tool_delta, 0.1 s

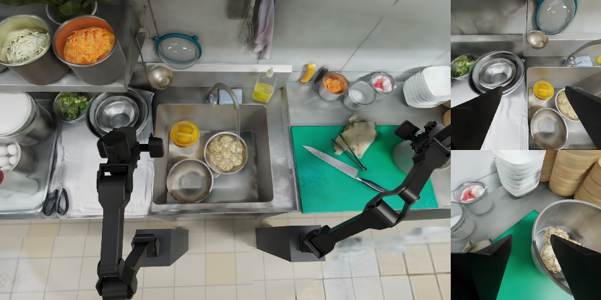R 798 903 351, 48 67 56, 76 0 -66, 52. L -246 797 293, -3 62 79, 100 2 3, 86. Camera 1403, 5 95 30, 100 -5 0

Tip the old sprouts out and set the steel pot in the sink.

R490505522500501501499 L500500500500500500500
